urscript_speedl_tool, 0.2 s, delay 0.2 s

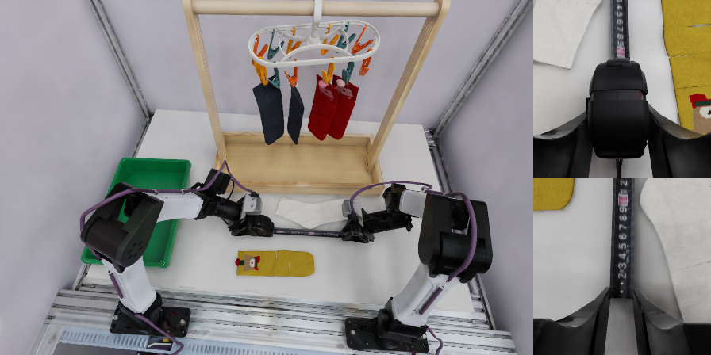R 232 867 368, -81 58 5, 6 0 100, 21. L -40 849 390, 85 52 -9, -10 -1 -100, 43. Camera 889, -1 83 56, 100 1 0

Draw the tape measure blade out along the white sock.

speedl(in_tool([-0.022, 0.010, -0.030, -0.01, -0.01, 0.00]), a=5) # right
rq_move(255) # right
speedl(in_tool([0.000, 0.000, 0.000, 0.00, 0.00, 0.00]), a=5) # left
rq_move(255) # left
